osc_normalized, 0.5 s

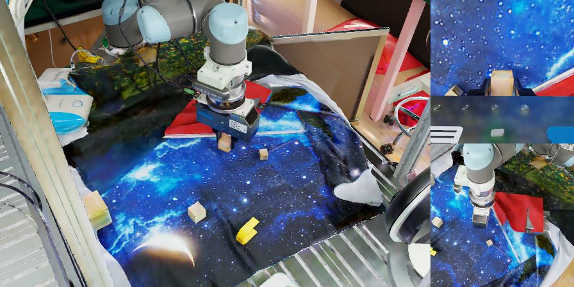R 535 42 46, 0 0 -100, -87 -49 0, 29. Camera 1196 -382 930, -57 34 -75, 51 86 0

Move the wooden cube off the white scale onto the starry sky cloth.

[0.000, 0.002, 0.000, 0.000, 0.000, 0.000, 1.00]
